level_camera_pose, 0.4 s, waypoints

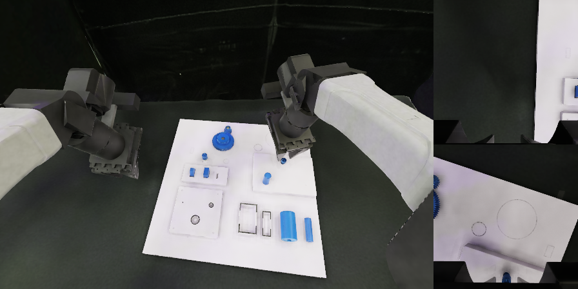R 153 484 290, -6 96 26, 98 0 20, 29. L -219 447 227, 3 95 31, 100 0 -9, 35. Camera 533, -3 82 56, 100 4 0
R538621323494596526598500520029 L445612307503595531600500491035

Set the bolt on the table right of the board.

R538624322494597525598501520029
